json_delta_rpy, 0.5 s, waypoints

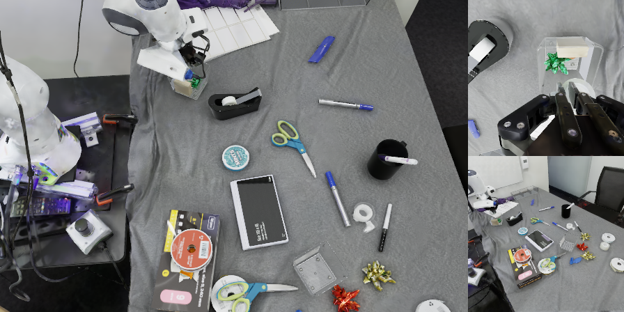R 378 241 119, 15 25 -96, -85 52 0, 14. Camera 448 -536 1046, 3 45 -89, 100 -7 0

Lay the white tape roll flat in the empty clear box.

{"arm": {"position": {"x": 17.6, "y": -47.9, "z": 50.5}, "rotation": {"roll": -2.8, "pitch": 1.3, "yaw": -0.3}, "grip": 0.00}}
